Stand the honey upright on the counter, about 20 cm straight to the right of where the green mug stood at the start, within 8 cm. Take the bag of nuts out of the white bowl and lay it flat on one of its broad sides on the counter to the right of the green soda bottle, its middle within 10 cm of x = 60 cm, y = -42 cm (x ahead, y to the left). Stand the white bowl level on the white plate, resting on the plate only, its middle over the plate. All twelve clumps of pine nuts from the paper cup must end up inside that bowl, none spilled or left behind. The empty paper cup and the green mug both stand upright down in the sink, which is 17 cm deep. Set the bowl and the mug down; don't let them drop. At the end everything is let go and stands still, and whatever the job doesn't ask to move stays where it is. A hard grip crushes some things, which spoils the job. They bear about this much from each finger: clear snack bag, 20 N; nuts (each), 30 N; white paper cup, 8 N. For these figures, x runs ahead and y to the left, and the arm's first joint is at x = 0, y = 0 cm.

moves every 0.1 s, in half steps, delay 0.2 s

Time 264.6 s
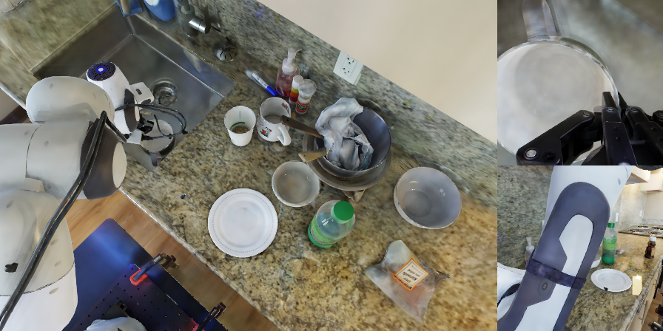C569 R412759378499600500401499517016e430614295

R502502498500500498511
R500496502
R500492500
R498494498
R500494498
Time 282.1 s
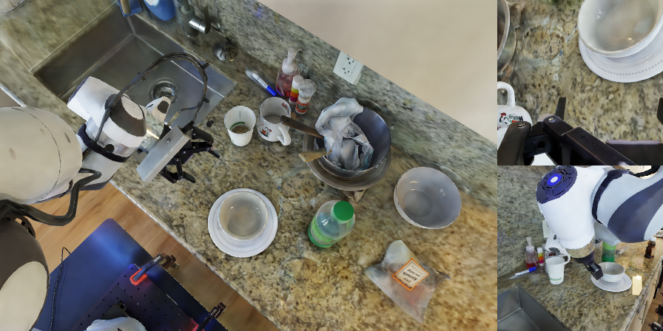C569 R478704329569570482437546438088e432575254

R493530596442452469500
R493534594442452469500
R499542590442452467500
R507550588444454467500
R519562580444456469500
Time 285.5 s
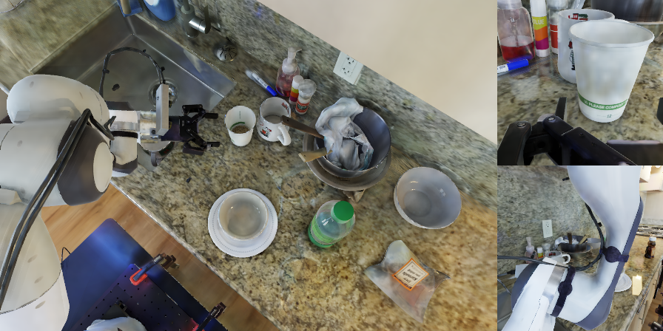C569 R486719362597524508508500400088e429605290

R554518509
R554522513500494502500
R552526517500494502500
R552528519500494504500
R552530519500494504500
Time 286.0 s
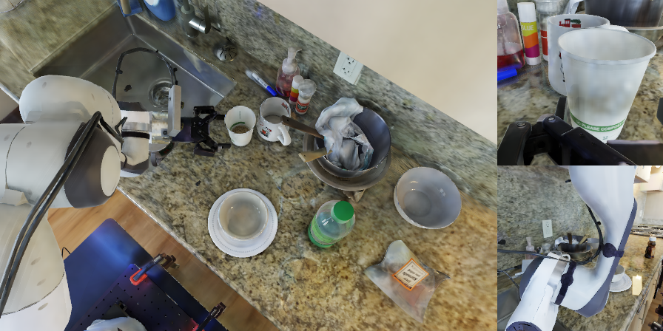C569 R494719361597523506507500400088e432605290

R548528519500494502500
R544526519500494502500
R530524518500494502500
R520522518500494502500
R512520516500494502489
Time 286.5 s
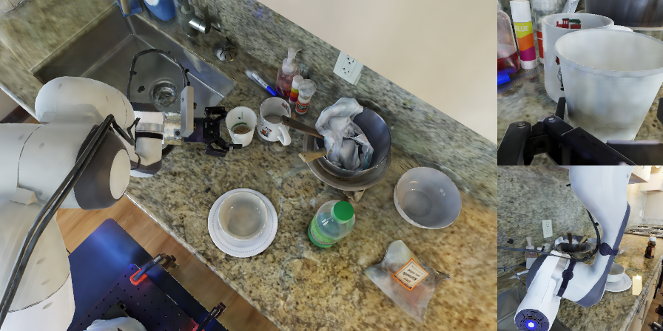C569 R501721362597523506506500400088e435606290

R510518516500494502489
R510516516500494502492
R510516514500494502500
R510514512
R508510508
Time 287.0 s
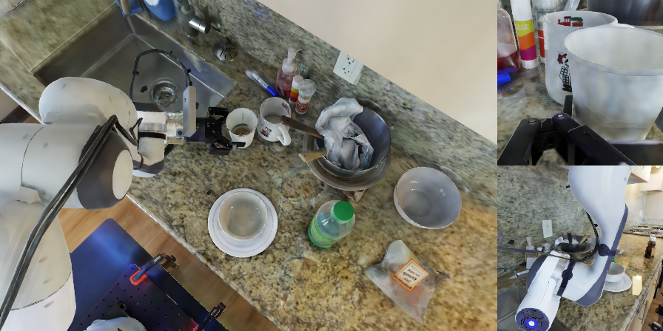C569 R502722363597524507507500400077e435607291

R504506504
hold
hold
hold
R498476500
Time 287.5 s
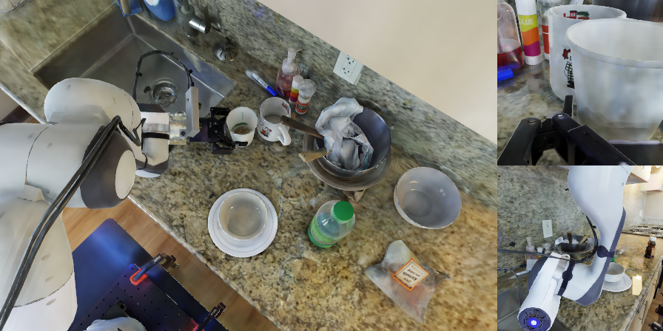C569 R503724364597524508509500400077e436608291

R498454498
R498430498
R498408494
R498398482
R496396468500502502500
R501408436502508504500
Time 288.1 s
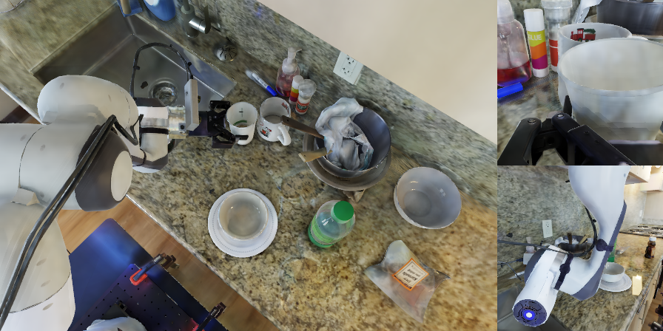C569 R504715367597523510510501400077e436604288

R503422410506514504500
R508444384510518504500
R510460368512522502500
R512470358516524502500
R512474354518526500500
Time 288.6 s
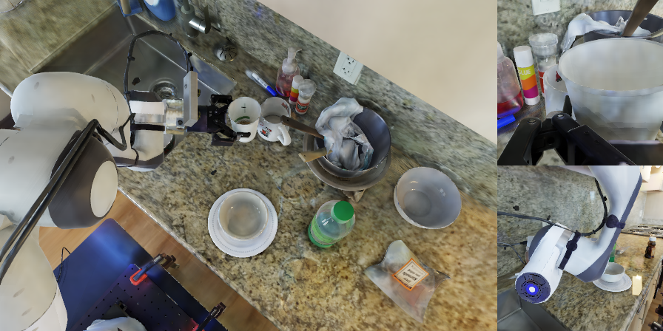C569 R506703358597524505504504400077e436594281

R510472360520526498500
R510468366520524498500
R504468390516520498500
R501470410514516498500
R495472436510512498500
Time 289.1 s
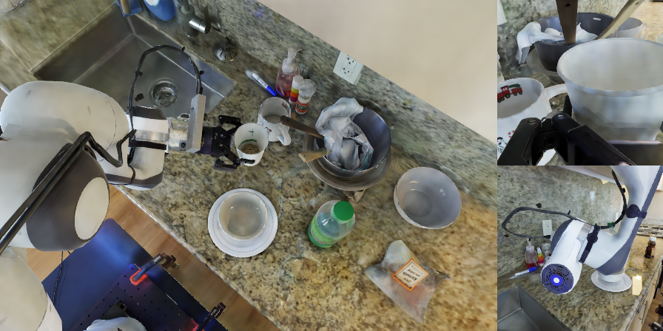C569 R510703338597525495492513401077e436588275

R493476452508510498500
R493478464506508498500
R492480468504506498500
R492482470504506498500
R492482470504506498500
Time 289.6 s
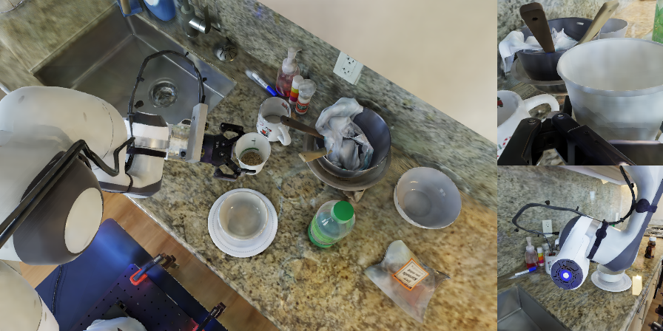C569 R510701334597525493489515402077e436585271

R494482474504506496500
R494486484
R494490492
R494496500
R494500504
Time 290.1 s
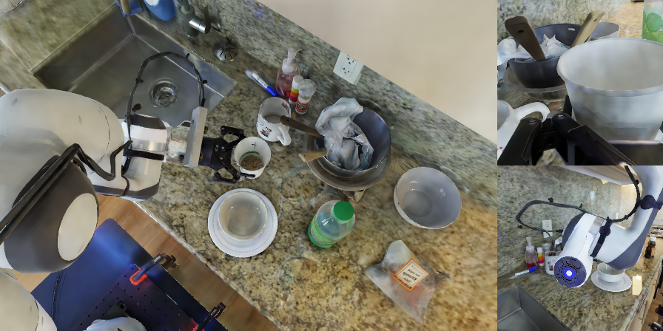C569 R510699330597524491486518403077e436584270

R496502504
R500504504
R502504502
R502504502
R502504502
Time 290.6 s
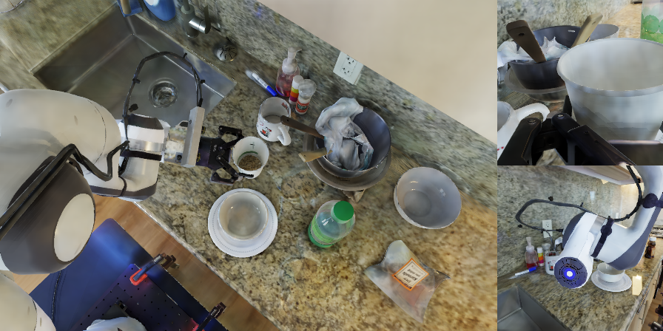C569 R509699330597524491487518403077e435583269

R502504502
R502504502
R502504502
R502504502508500500500
R502502502518500498500
R502500500534500496500
R502498500544498495500
R502496498554496493500
R502492496560494491500
R500490492564494491500
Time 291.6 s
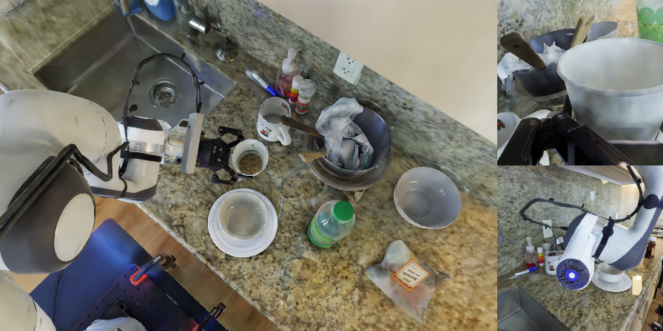C569 R509699330597522494485538408077e435583269

R500484488566496491500
R500480484566496491500
R498478482566496491500
R498478478566494489500
R496478476568494489500
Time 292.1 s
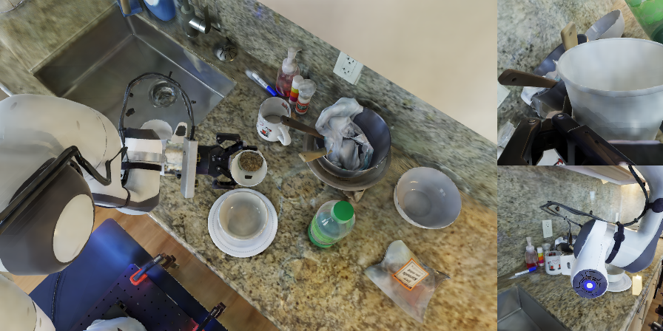C569 R509699328599517502489572432077e435583269

R494480472566494489500
R492482472566494491500
R492482474560494491500
R492484478554494493500
R494486484546494493500
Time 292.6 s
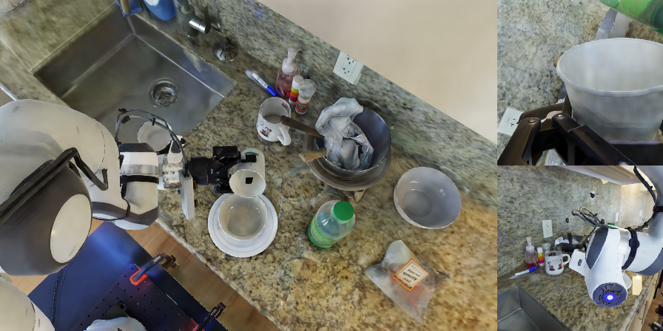C569 R509697322599508507495595468077e435583269

R494488488538494495500
R496490492534494494500
R496492494532494494500
R496494494530494494500
R496498494530494494500
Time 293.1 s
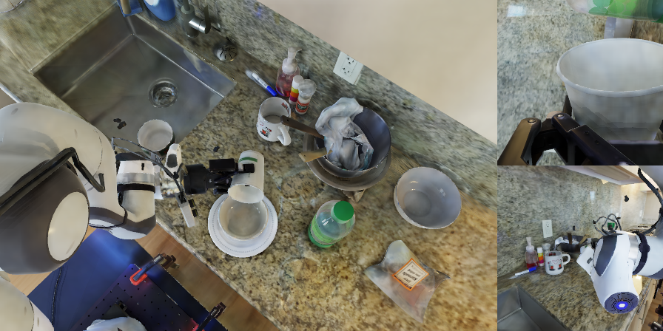C569 R508695319600502508499600494077e434583269

R496500494528494494500
R496500494528494494500
R496500494528494494500
R496500492528494494500
R496500492528494494500
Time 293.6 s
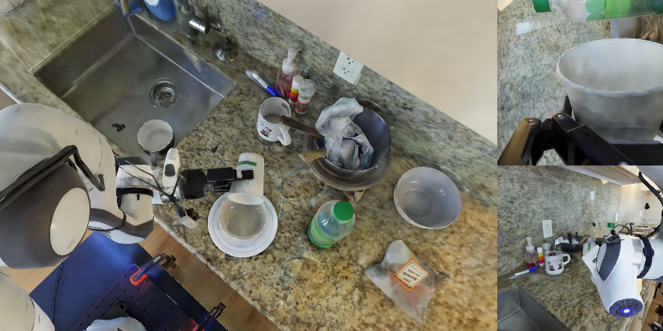C569 R508694316600497508502599514077e434584270

R496500490528494494500
R496500490530494494500
R494500488530496496500
R494500488528496496500
R494500486528498496500
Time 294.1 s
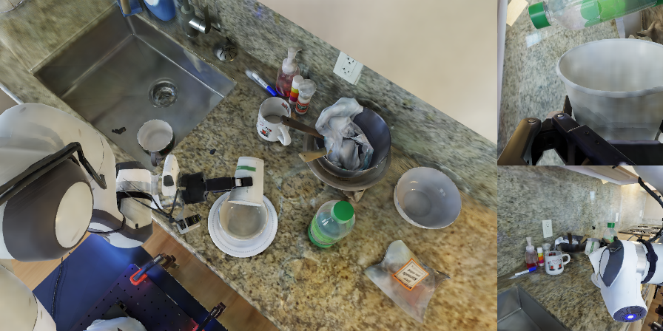C569 R508694314599492508505594534077e434585272

R494500484528498494500
R494500482528498494500
R494502480528500496500
R492502480528500496500
R494502484522500496500
